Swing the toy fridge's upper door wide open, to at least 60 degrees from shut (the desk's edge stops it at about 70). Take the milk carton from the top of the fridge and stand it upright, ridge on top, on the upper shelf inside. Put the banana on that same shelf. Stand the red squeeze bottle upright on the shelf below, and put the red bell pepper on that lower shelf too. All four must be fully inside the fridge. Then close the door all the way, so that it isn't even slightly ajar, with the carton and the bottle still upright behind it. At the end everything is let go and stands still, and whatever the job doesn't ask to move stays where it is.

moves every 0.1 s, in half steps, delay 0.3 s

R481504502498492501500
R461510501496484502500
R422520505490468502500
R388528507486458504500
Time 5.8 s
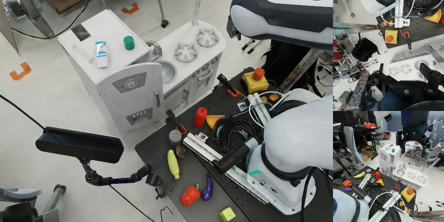C564 R561640382522596518408527472088e590543263

R354536510483446505495
R332542513478438505495
R322548516476432504489
R320552516475432502494
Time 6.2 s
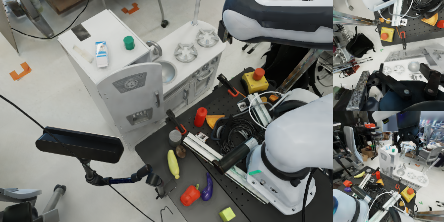C564 R549643381518597518415525454088e590541270

R321556518475430502487
R321560518475430502492
R322562517475430502484
R324566515477432501491
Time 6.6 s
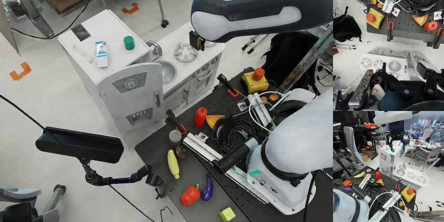C564 R524650382511598513437517424077e583536287

R325572512479434502487
R327578509480434504495
R341588505483440507500
R356596503487448510500
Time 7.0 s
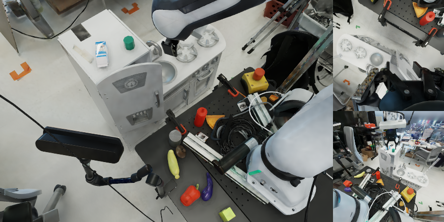C564 R500659383508599506468508405060e569536306

R388600502492462512500
R415598500494472511500
R447586499498484510500
R467572499499490507500
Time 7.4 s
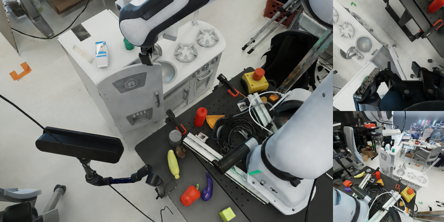C564 R479673383504600501497501400056e555541320

R486542482498502505470
R496516465499510503470
R500498430501524502471
R505490400502534504488
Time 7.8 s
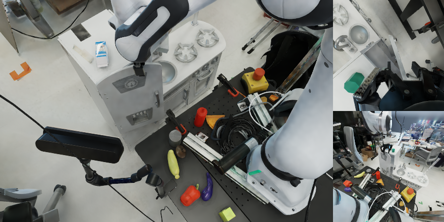C564 R474687383501600500503500400055e547546328

R504486372502542504500
R504480361502544504500
R497476371502544504500
R492476386502540504500
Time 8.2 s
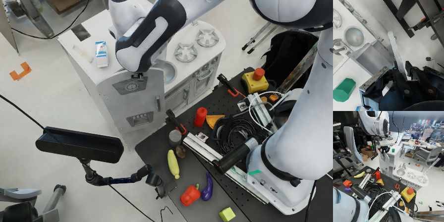C564 R472689373502600499490500400026e546546326

R488478412502534504500
R488482431502530504500
R489484450502524504500
R492486462502520504500
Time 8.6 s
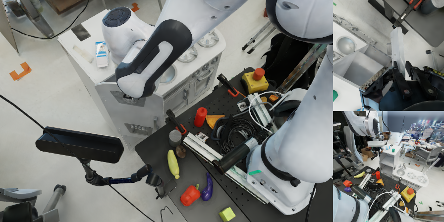C564 R470688355502600500472500404026e547544319

R499486477502514504500
R503486486502508504500
R505486491501506502500
R506486493
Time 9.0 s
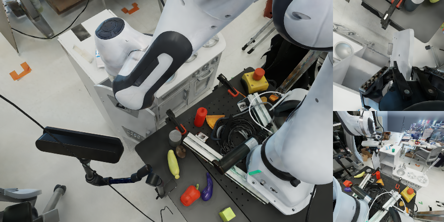C564 R467688349501600500463500407026e546543317

R506486493
R506486493
R508488492
R508490492
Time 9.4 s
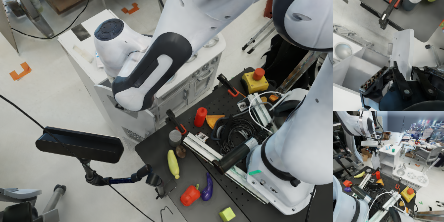C564 R467688349501600500462500407026e547543316

R506492493
R502496495
hold
hold
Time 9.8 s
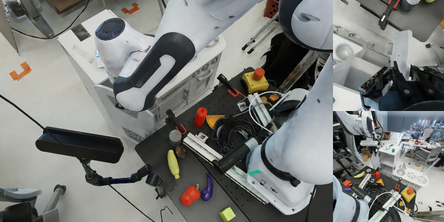C564 R468687348501600500461501408026e548542316

R496504502
R496504502
R496504502
R496504502
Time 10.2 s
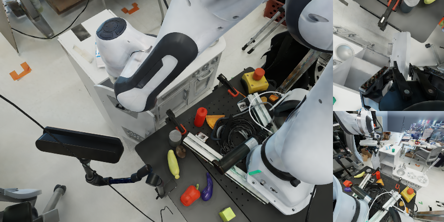C564 R469686347501600500461501408026e549542315

R496504502
R496504502
R496504502
R499484498500492500530
R501462493499486498530
R517438484498472494529
R533414479498460490515
R556404474501448487500
R571404472502440484500
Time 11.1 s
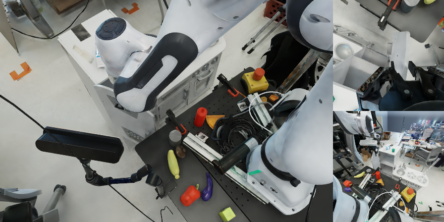C564 R468685346500600500465500406053e551541313

R587418465501430482500
R601432461503424481500
R604446459502420480500
R606456459504418479500
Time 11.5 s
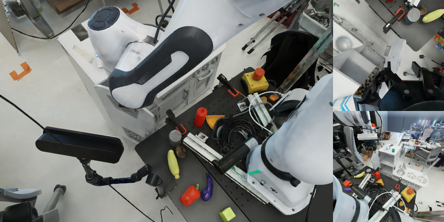C564 R474673342507600501493501400056e559537307

R603462462506416478500
R602468465508414477500
R597472467508414477500
R593476469508414477500
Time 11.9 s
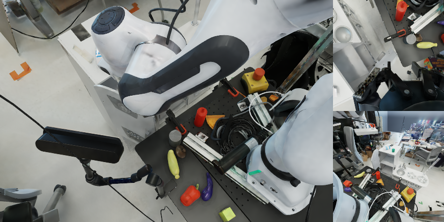C564 R486667335515599504532499405056e569535299

R589478468506414478506
R585480470506414478506
R581484470507412480507
R577486471508412479500
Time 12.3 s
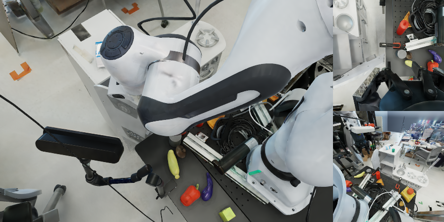C564 R498666328521597512568494427056e579535292

R572490471508412479500
R570490470508412477500
R563494469506414478500
R556496467506414478500
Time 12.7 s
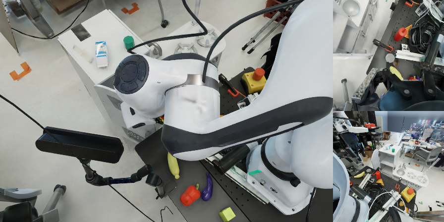C564 R507666321523595521592486463063e589536289

R549498468505414476506
R545500468505414476506
R538504466503412477508
R533506464503412477500
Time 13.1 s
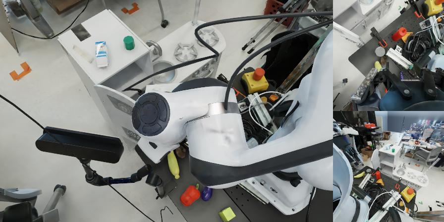C564 R514668313522593530597475504063e597537288

R525508463503414477500
R518510462504416479500
R512514462502418480500
R507518460502420480500
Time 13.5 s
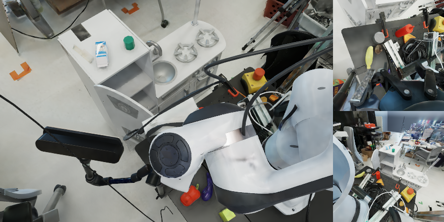C564 R519671304520591537583465543071e601538291

R503526455499418478505
R500534450499416477505
R495542443499414472505
R494548440499414472500
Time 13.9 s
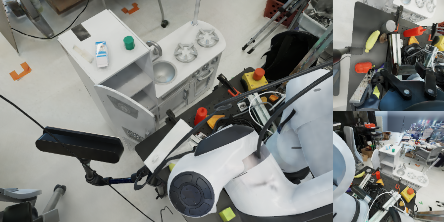C564 R521674296513590542556459572071e600538293

R489554435498414470500
R485558430497414468500
R479560431497418468500
R476564430498422470500
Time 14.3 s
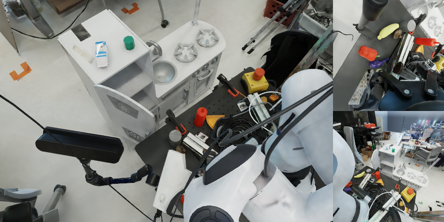C564 R521680287505590543517457589076e593536293

R476562439497430473500
R477562447496438476500
R479554461496450480500
R479546472497458484500
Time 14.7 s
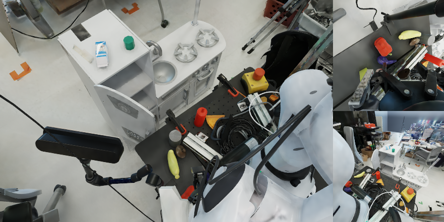C564 R519689277500591542476459588076e579535290

R481530486497472488500
R481518497499482494500
R482506503501490497500
R483502505502492499500
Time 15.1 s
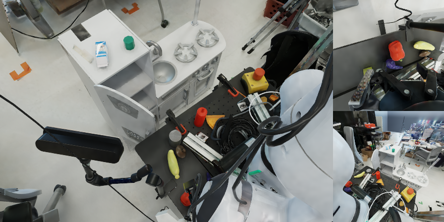C564 R519696271499592539455465582076e566536287

R483500505502492499500
R485500506502492499500
R487500506
R493502503
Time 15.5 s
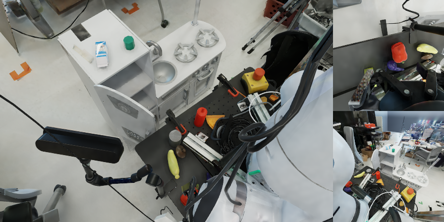C564 R518697271499592539453465581076e563536287

R496502502
hold
hold
hold
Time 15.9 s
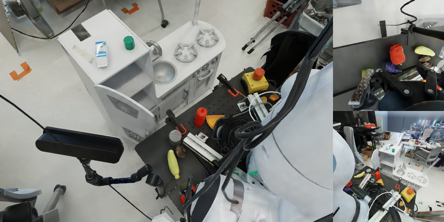C564 R516697272499592539451465580076e563537287

hold
hold
R499516509
R498536516
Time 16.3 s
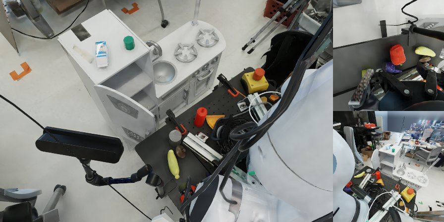C564 R516697271499592539451466580076e561537287

R499558522500500500500
R501578523
R503580518496504495500
R504576514496504495500
R503560507497504497500
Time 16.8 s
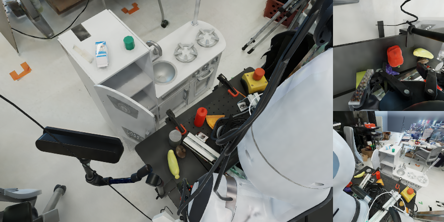C564 R515702275495591541448463577076e554539287

R501546502497504499500
R503526497497506499487
R502514495496506502487
R502504495496504502488
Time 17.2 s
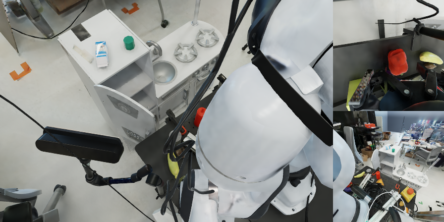C564 R515711278497591541446464576076e542544287

R504500498497504503500
R506500498497504503500
R506500498497506503500
R506500499
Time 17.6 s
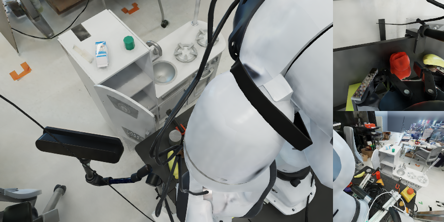C564 R515713278498591541446465577063e538546287

R507500501
R509500501
R507498501
R504498500500498500489
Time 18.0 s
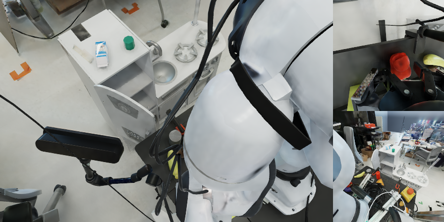C564 R515713278498592540449465578063e538546287

R502498499500498500489
R500496500500498500489
R498496501
R498496501
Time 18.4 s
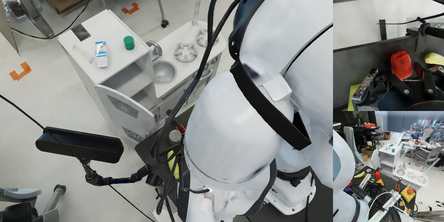C564 R516713278498592539449465578053e538546287

R498496501
R498496501
R498496501
R498496501
R498496501
R498496501500500500460
R498496501500500500460
R501496502500500500460
R501496502500500500460
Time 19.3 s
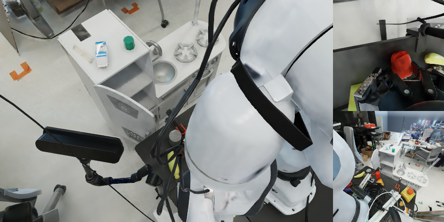C564 R515713278498592539449465578052e539545287

R503496501500500500460
R502494499499500498460
R502478499
R501464497
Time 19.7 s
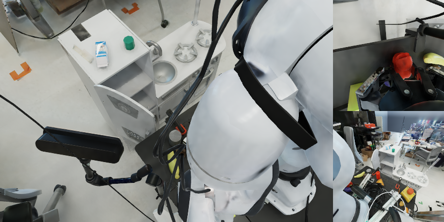C564 R515713278497592540449465578042e540545287

R501448497
R501438502
R500418511504496505490
R500402520507490510490
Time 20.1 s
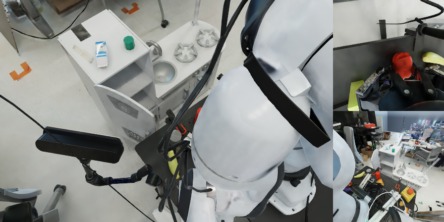C564 R515710277498592539448466578042e545543287

R498392536510492513490
R495388550513496516490
R492386573515508515490
R491384585514516513490
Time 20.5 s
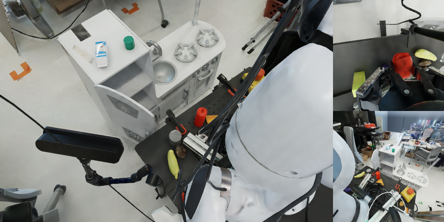C564 R515699277496592539446465577042e562537289

R486388610514530512490
R484392629510540509490
R487414647509544505490e590516542
R489434657505546502490e547510534
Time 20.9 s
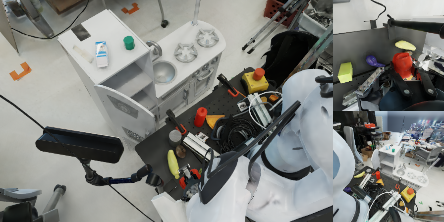C564 R513682289492589546454456577042e586535293

R484462650504538500490
R478480642502532499490
R477494623504522498490
R471502606502516499490
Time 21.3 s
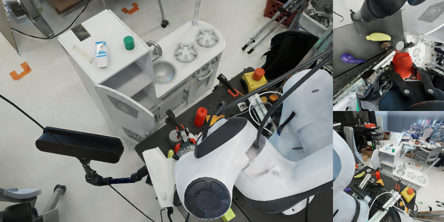C564 R511671310499587549473453584042e600537298

R473506568502508499490e443486514
R476508541501504497490e444488517
R480506519
R479504511
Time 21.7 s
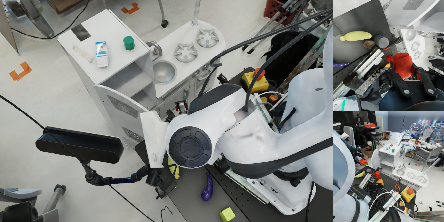C564 R510670326502587549482452586042e600537299

R480502509505502496490
R481500511505502496490
R484502509505502496490
R491506508505504496490
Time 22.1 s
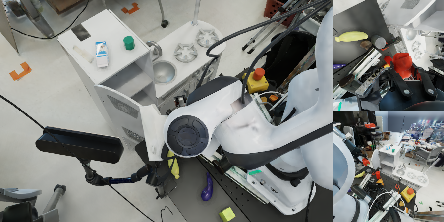C564 R509671327503588548482453587042e598537300

R501506506503504497490
R504504505
R505500502
R505496502
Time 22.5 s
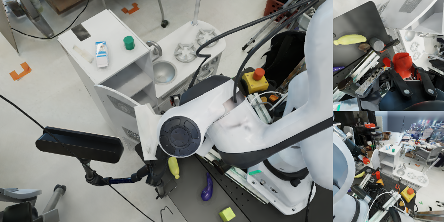C564 R506671328504587549482452586042e594536300

R504494500
R504494500
R502494499
R502494499
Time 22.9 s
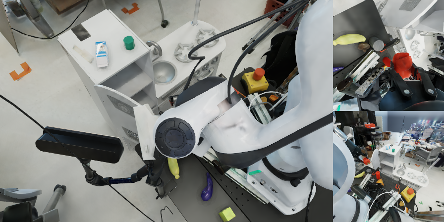C564 R507672328505587549482452586042e592535300

R502494499
R502494499
R504496498
R504500498
R506502498
R506504498
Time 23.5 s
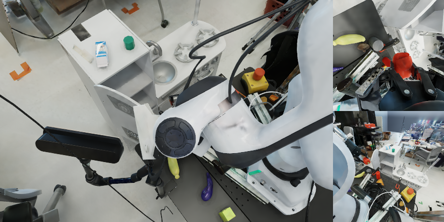C564 R506671329505587550482452586042e593536300

R504502498
hold
hold
hold
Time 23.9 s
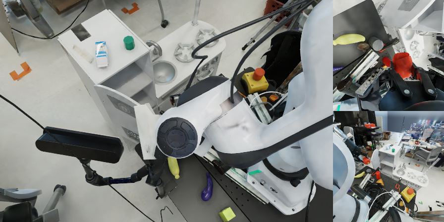C564 R507671328505587550482452586042e593536300

R495508519
R491514541497500499490
R484532579494500501490
R476550611492500501490
R472576638488494498490
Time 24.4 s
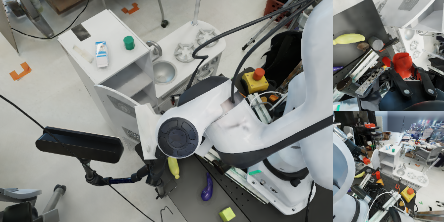C564 R507671330504586550482451586042e593536301

R469596655486492497490e318498552
R467612662485486496490
R467624667486482493490
R473628660487476490490
